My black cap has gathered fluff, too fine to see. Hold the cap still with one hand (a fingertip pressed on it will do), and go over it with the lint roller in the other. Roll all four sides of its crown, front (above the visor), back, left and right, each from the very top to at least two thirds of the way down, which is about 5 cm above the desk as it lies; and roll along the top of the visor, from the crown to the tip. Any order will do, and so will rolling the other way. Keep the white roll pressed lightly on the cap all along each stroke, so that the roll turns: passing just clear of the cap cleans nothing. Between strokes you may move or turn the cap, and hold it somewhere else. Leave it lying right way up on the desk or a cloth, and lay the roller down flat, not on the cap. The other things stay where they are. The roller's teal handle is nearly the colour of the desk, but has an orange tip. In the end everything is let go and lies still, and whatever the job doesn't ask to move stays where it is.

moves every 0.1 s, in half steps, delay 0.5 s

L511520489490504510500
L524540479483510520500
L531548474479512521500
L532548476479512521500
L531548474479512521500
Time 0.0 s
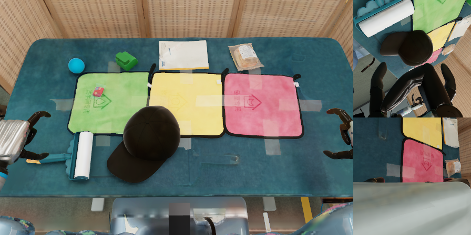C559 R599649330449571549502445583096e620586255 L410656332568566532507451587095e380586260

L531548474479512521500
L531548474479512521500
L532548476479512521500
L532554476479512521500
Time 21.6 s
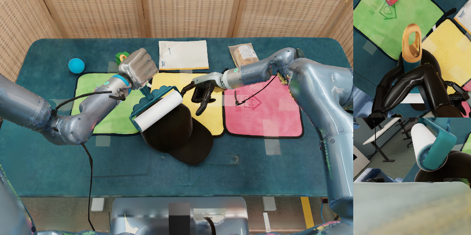C559 R509670363431528433449548572096e564584319 L470647375488597521576496565025e420564313

R499508499 L499526499503500503500
R501506499 L497522497504498504500
R501506499 L478520520496498496500
R501506496 L458522543486498489500
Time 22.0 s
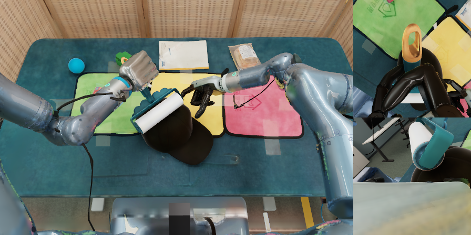C559 R508673363431527433449547572096e563587319 L470650375488597519576496564025e420566314

R501504496 L455512537490498496500
R501504496 L458522526487496493500
R501504496 L458534526481492485500
R501504496 L456526524487492493500
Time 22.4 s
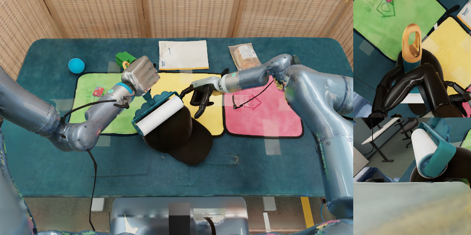C559 R508673364431528433449547572096e563588319 L470655376490598519576495564025e420571315

R501502496 L461532517487492490500
R500502497 L456546516481490482500
L445556519480488483500
L449560515480490486500
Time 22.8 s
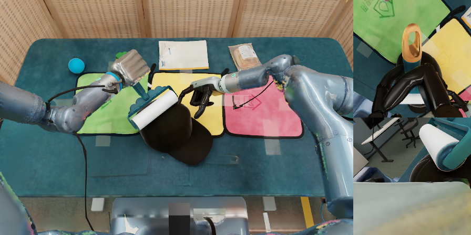C559 R508674364431527433449547572096e563588319 L463658383497599510574495567025e415571312

L469546506486496492500
R501502499 L468546507490496496500
L466556512489494492500
L472542506491496494500
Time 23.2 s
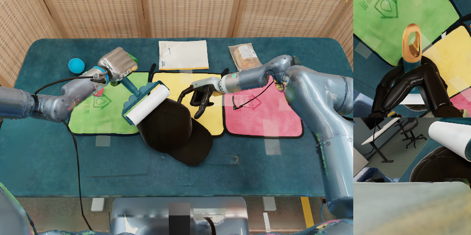C559 R508674364430527434449547572096e563588319 L454665388509600499568494573025e409576310

L472546503493500499500
L472558506491496492500
L473546502
R501502499 L482546502494500500500
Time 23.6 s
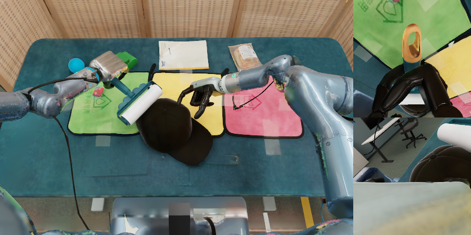C559 R508674364431527433449547572096e563588319 L447674391519598490563496578025e406585308

L479556504491496492500
L486540503
R500504500 L493538499499502504500
L492546500
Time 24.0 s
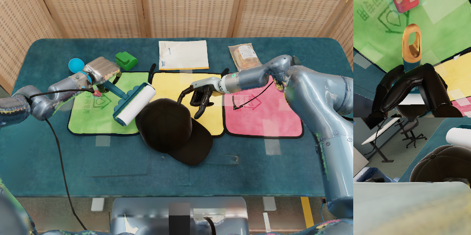C559 R508674363431527433449547572096e563588319 L440683393525596485559497580025e407593308

L490528502501500504500
L489500503504500507500
L503464506501502501500
L511442506500504497500
